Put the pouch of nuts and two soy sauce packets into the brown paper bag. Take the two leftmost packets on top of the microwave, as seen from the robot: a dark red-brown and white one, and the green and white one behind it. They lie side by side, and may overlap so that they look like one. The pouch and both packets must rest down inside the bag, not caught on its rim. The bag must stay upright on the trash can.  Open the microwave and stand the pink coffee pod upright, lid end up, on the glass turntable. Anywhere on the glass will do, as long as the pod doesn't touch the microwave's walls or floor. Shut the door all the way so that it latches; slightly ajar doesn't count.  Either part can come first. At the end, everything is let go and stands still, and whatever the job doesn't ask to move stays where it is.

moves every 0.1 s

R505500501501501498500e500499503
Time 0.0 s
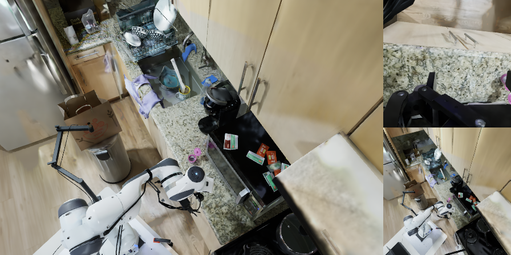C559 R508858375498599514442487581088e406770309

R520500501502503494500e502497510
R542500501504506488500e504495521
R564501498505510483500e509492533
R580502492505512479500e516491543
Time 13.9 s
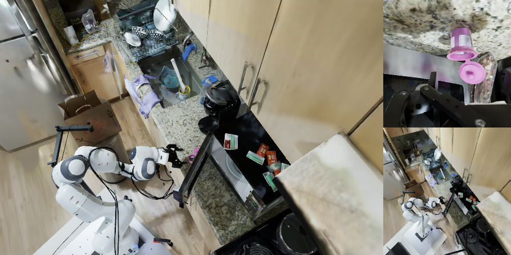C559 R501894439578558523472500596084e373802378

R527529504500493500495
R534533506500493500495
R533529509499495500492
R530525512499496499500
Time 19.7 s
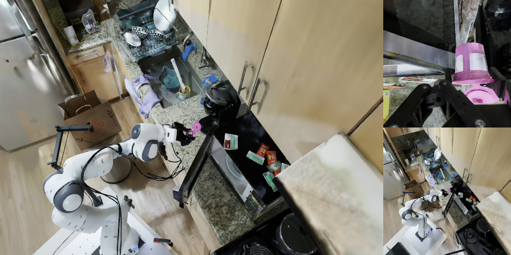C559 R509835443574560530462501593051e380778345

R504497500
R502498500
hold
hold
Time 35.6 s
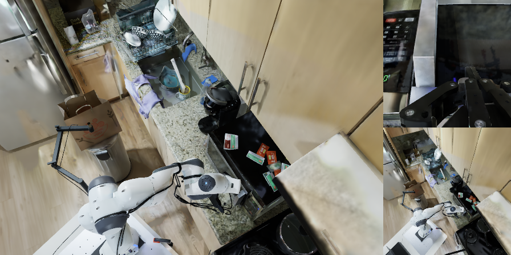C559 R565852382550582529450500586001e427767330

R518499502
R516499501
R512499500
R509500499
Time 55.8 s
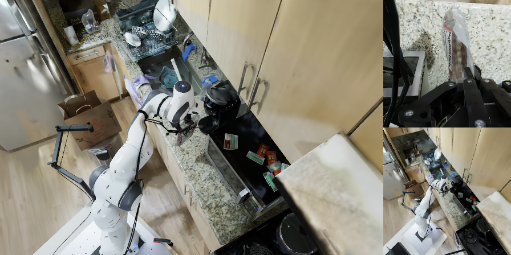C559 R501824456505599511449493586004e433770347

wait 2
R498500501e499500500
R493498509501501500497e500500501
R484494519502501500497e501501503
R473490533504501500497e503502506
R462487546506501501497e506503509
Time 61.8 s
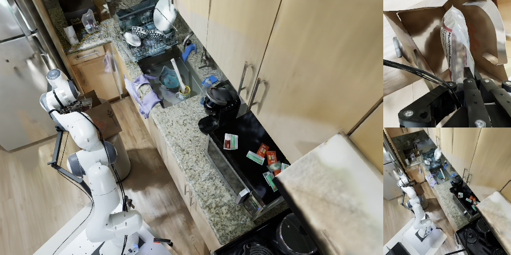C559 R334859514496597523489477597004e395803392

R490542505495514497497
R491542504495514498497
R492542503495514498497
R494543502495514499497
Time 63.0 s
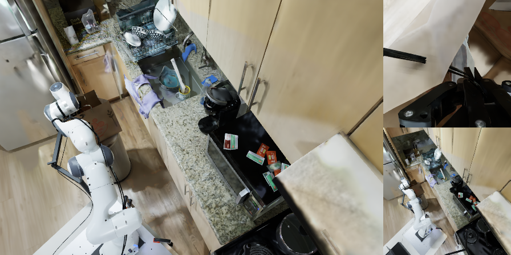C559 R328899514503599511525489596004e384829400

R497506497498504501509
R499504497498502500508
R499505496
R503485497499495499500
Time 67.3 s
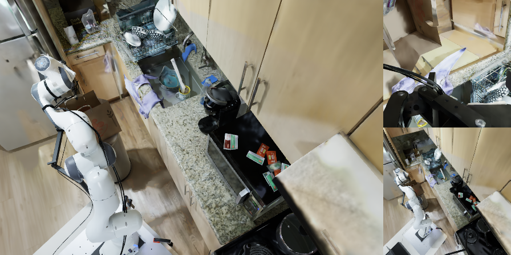C559 R342813521498586551469451582088e397794385

R523502505499497498500e507499502
R532503506498495496500e511498501
R542504506497494495500e515495500
R550503505496493494500e518493498
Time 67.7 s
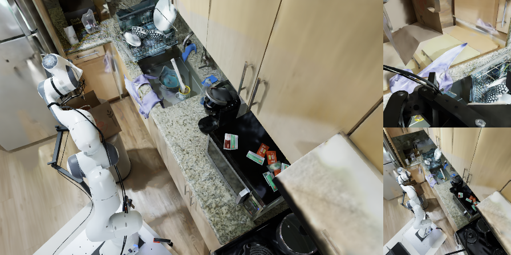C559 R352814525500587550464453581088e400794386

R558503503496492494500e521491496
R565503500495490493500e524488493
R572504497494489492500e526485490
R578504494494489492500e528484488
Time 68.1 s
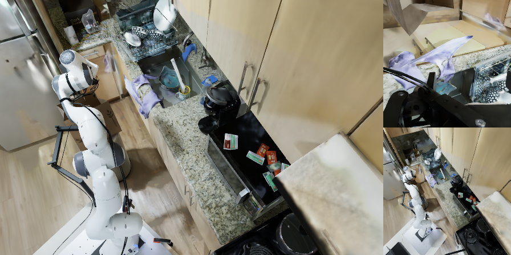C559 R372815528501588547455459579088e407792387

R584504491494488491500e529483486
R588505487494487491500e530482483
R592505483493487491500e530481481
R594506479493486492500e529481479
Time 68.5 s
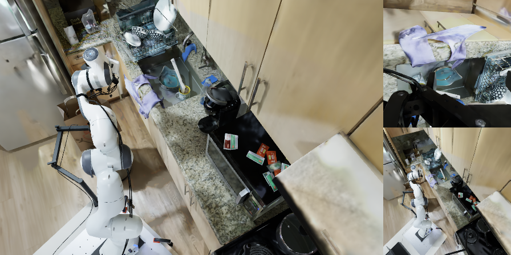C559 R400817529503590543443467575088e416789385

R596506475493485492500e529481477
R598507469493485492500e528480474
R599507464494485493500e527480472
R598507459494484493500e525480469
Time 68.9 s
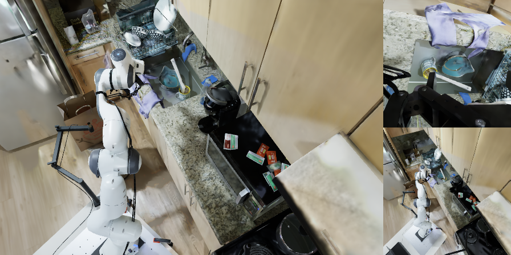C559 R432819524504592538430475568088e426786380

R597506455495484493500e523480468
R595506450495484494500e520481467
R592506446496484494500e518481466
R589506442496484495500e515482465
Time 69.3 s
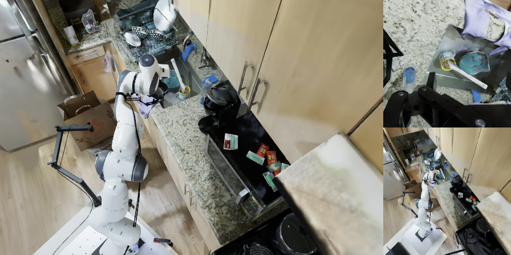C559 R463821512504594535420482557088e434782373

R585506439497484495500e513483465
R581506436497484495500e510483465
R576505434498484495500e507484465
R571505433499485495500e504485466
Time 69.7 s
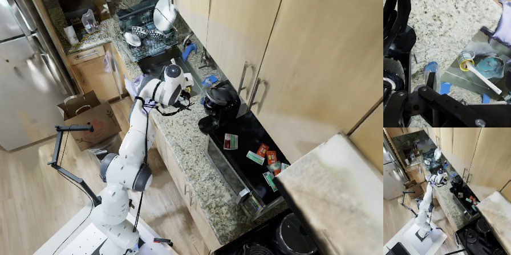C559 R492823495504594533412488545088e440778365

R566504432500485496500e501485466
R561504431500486496500e499486467
R556504431500487496500e497487469
R550504432501487495500e495488470
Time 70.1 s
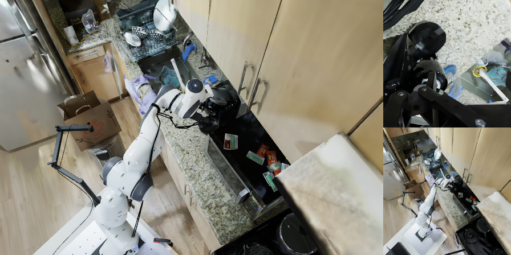C559 R514824476503594533406491533088e442776357

R544503435501488495500e493488472
R539503437502488495500e492489474
R533502440502489496500e491490476
R529502444502490496500e490491478
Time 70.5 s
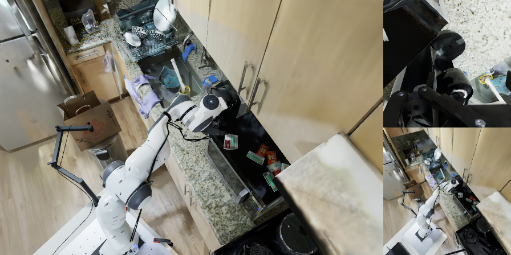C559 R529826458503594535403494523088e443773350

R525501448502491496500e490492481
R520500454502492496500e490493483
R516500459502493496500e489494485
R513499465502494496500e490494487
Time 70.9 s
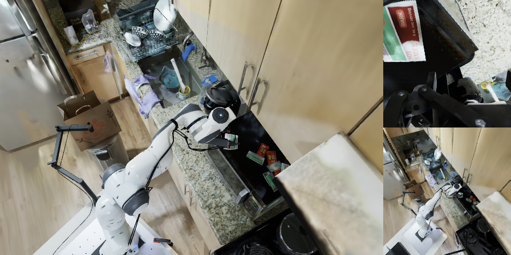C559 R537827445503593537401497517088e442772346

R509499471502494497500e490495490
R505499478501495497500e491496492
R502498486501496498500e492497494
R499497492501498498500e493497496
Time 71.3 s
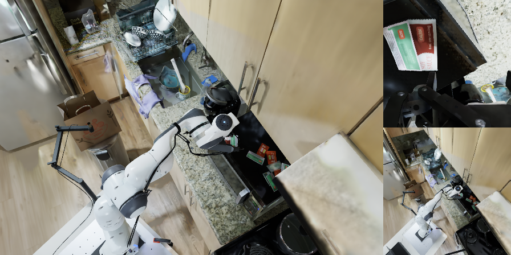C559 R540827439503593537401499513088e441771344

R498497496
R497497497
R497497497
R498497497
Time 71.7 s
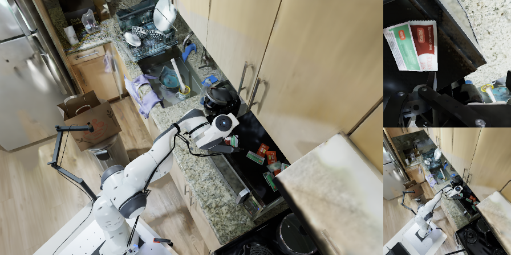C559 R540827438504593538401499513088e440771344

R498497498
R498498499
hold
hold
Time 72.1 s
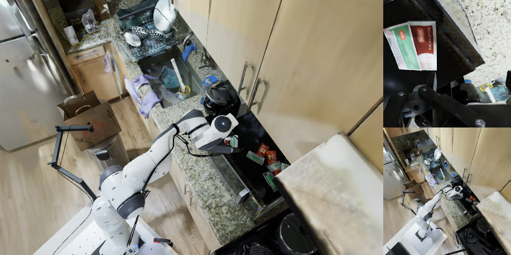C559 R540826438504592538401500512088e439771343

hold
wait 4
R506509505
R510518510500501500500
R515527515500502501500
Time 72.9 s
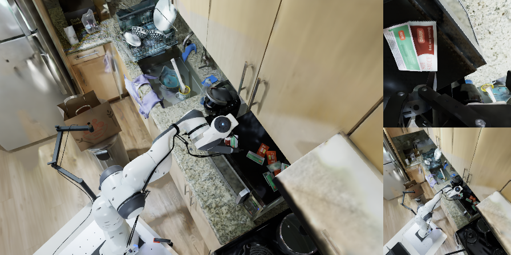C559 R540828439505592538401500512088e440771344

R518533519
R517534517500503501500
R514532514
R509525509
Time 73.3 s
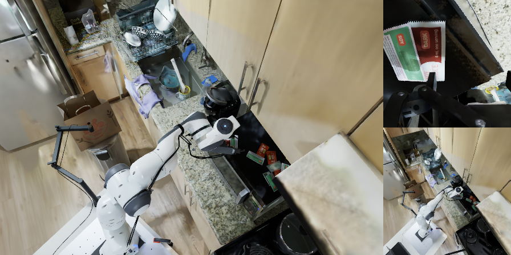C559 R544838442505592539401500513088e444773346

R505519506
R503514504
R502511503
R506508502
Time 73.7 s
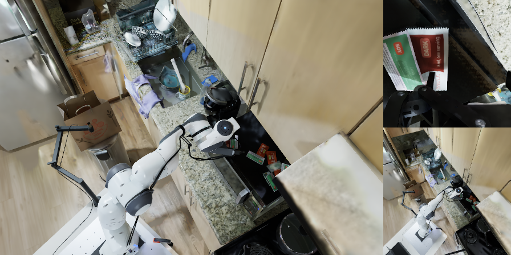C559 R545842443505592539401500514088e445773347

R511506501
R515505501
R519505500
R522505500
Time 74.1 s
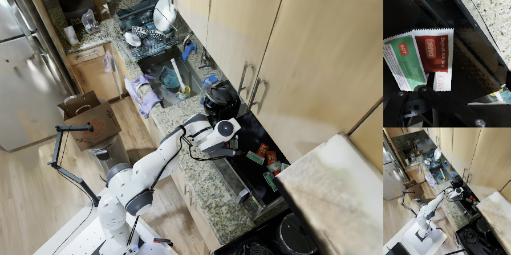C559 R546842443506592539401500515088e446774347

R524505499
R520505500
R515505501
R510500501
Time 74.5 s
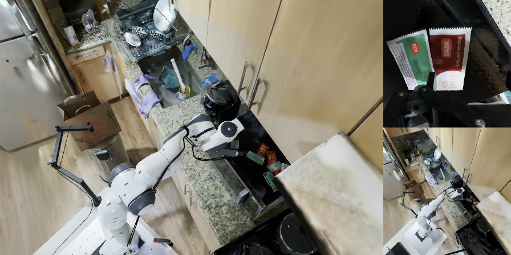C559 R550842442507592539401501516088e448775348

R507495501
R510491499
R514487496
R518489493498499502500
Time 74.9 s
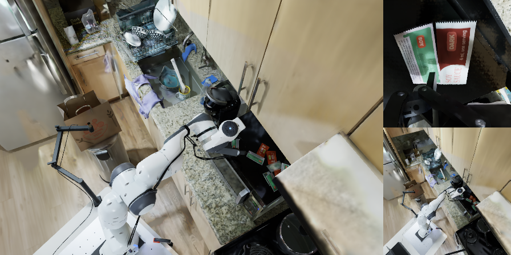C559 R551840443507591540401501516088e449775348

R520493492498499502500
R520497493497499502500
R518500494497498502500
R516501495497498502500
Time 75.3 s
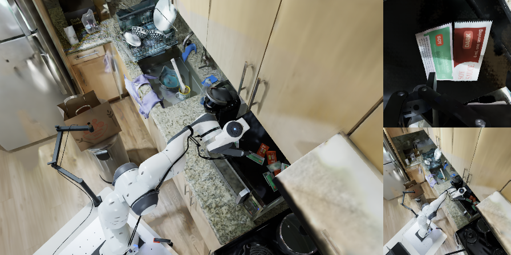C559 R556837441507591540401501516088e451776348

R515501495497498502500
R512501496497499502500
R511501495497499502500
R511502495497499502500
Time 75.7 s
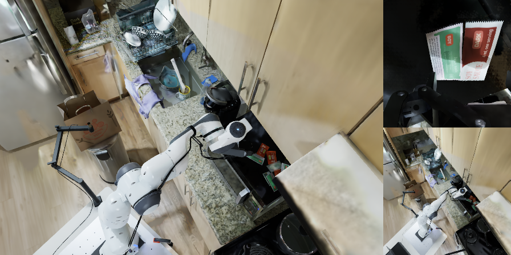C559 R559837440507591540401501516088e453777349

R510502495497499502500
R508502496497499502500
R506502496497499502500
R505502497497499502500
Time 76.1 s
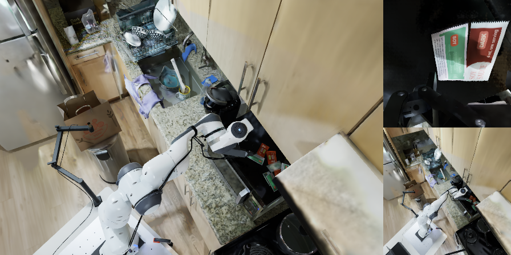C559 R560837440507591540401500516088e454778349

R504502496497499502500
R504502496497499502500
R504501498
R504500500
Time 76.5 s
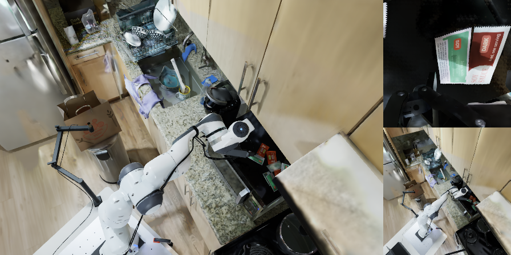C559 R561838439505592538401500515088e456779350

R502500501
R500499502
R499499502
R498499501
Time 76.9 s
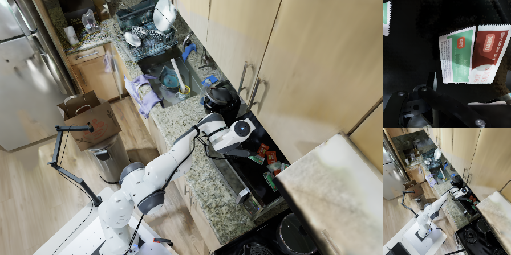C559 R562838439505592538401499514088e457780350

R498499500
hold
hold
hold
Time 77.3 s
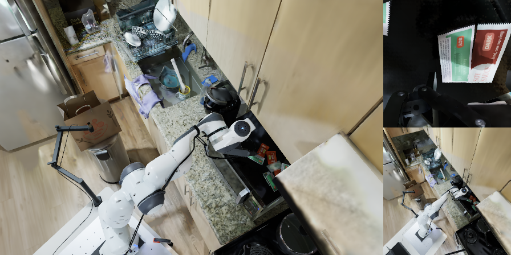C559 R561838439505592538401499515088e457780350

hold
hold
R497504500500498500500
R496508500500497500500
R496512500
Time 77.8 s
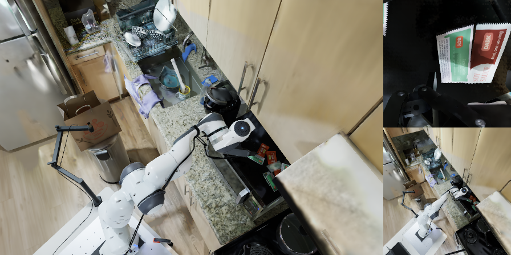C559 R561838439504593538401499515088e457780350

R497515499
R499515499
R501514500501498498500
R502512501501498497500
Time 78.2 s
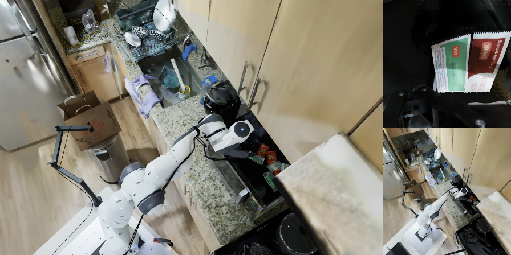C559 R560842439503593537401497515088e457780350

R503511501502498497500
R503508501502497497500
R503507501502497497500
R502505500501498498488
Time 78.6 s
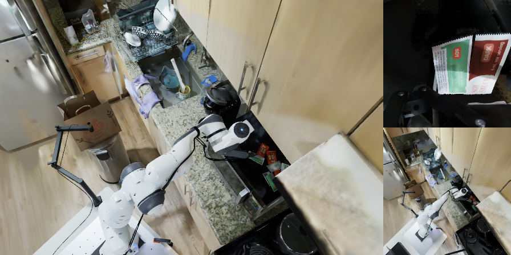C559 R560842439503593537401498514087e457780350

R502503499501498498488
R501503499501498498476
R499505500501498499486
R498505500501498499460
